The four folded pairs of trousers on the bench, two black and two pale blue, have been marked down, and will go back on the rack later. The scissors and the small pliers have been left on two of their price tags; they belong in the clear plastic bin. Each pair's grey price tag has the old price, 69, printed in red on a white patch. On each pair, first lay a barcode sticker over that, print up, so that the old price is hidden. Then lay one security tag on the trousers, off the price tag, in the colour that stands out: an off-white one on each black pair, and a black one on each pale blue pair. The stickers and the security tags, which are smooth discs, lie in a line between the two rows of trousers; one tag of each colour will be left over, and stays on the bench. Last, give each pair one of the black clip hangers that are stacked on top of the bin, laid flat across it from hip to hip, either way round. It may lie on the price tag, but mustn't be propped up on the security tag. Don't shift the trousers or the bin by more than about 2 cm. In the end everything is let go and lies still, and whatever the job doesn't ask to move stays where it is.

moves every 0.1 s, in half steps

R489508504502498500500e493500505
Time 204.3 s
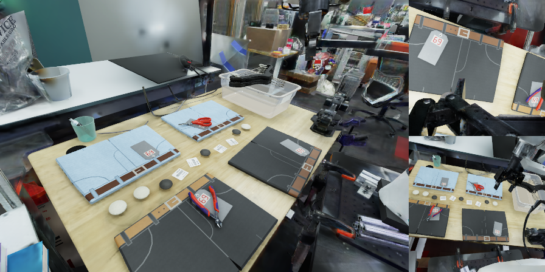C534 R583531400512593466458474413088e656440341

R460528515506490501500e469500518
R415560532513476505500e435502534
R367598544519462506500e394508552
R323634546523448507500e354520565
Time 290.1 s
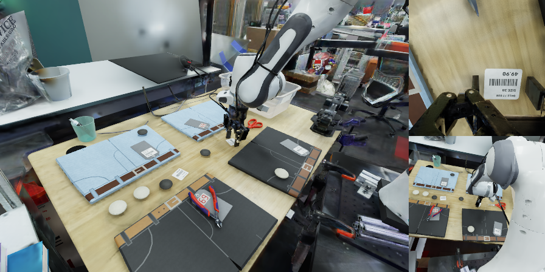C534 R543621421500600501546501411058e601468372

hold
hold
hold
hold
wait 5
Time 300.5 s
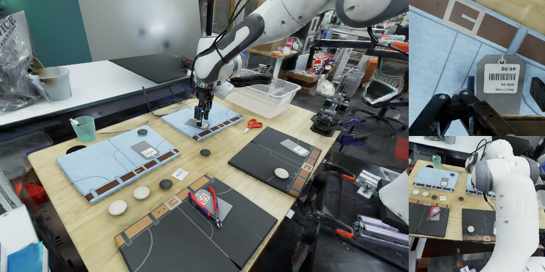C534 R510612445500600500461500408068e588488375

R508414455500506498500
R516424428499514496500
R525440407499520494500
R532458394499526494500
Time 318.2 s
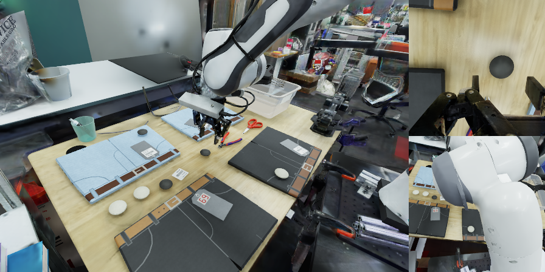C534 R516603397501600500419501559059e592466341

R436498440500490500500
R452500458500494500500
R455502461500494500500
R458500466500494500500
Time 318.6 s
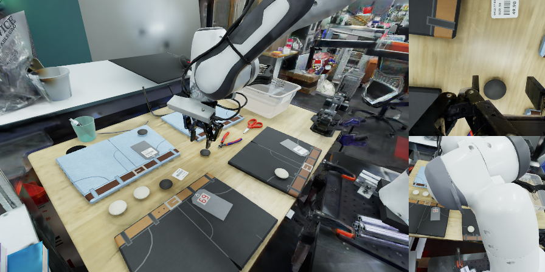C534 R508602388500600500416500554059e591468337

R458500466
R467500474498496500500
R470500477
R474500480498496500500
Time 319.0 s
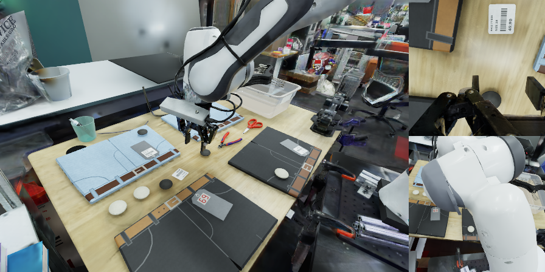C534 R505602385501600500415501552059e590469336

R473500482
R476500480
R476500480500498500500
R478500481
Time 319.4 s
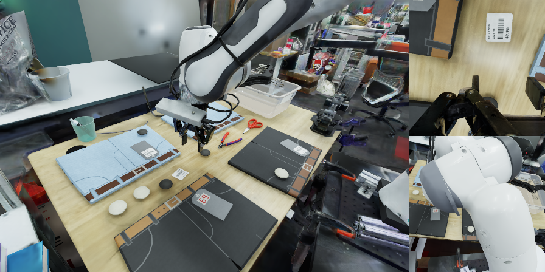C534 R502601382501600500414501551059e589470335

R478500481
R481502483500498500500
R484502488
R489502493
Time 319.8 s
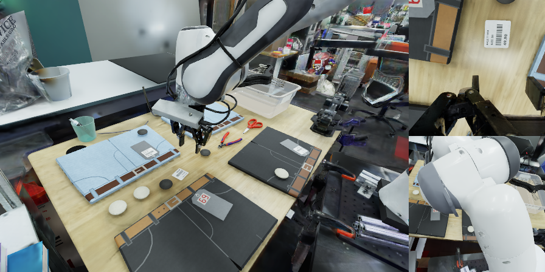C534 R500601381501600500413500550059e589470335

R491502496
R493500496
R493500496
R493500496
R495502497
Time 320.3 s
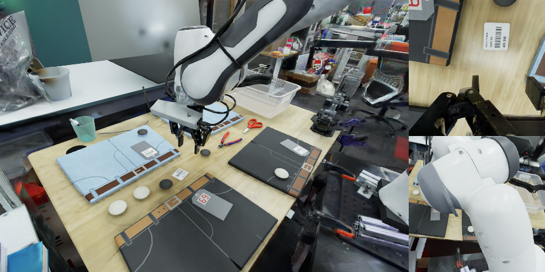C534 R499601380501600501413500550059e588471335

hold
hold
hold
hold
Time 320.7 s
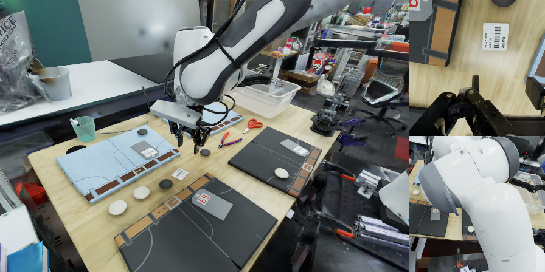C534 R499602380501600500413501550059e588471335

hold
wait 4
R493514486
R486530472
R478546460
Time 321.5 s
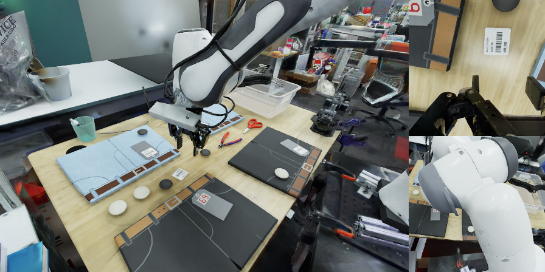C534 R499603378501600499413501550059e587472335

R471556457
R474544471
R476544480
R476542486501504506500
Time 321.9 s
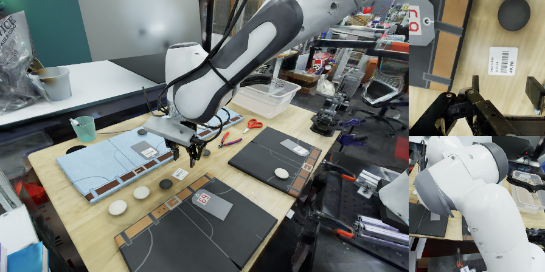C534 R497609373503600499413503549059e585476334

R478542489501504506500
R479532491501504506500
R481530494501502506500
R482526496498502508500
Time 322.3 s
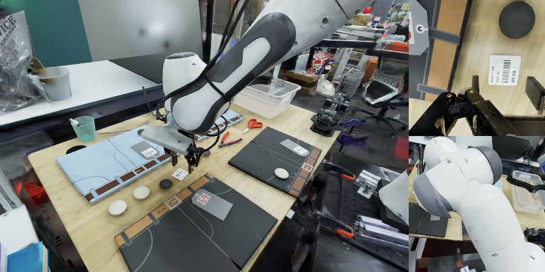C534 R496615371504600500413503549059e582480333

R484526496498502508500
R486524499498502508500
R486524499498502508500
R486524499499502506500
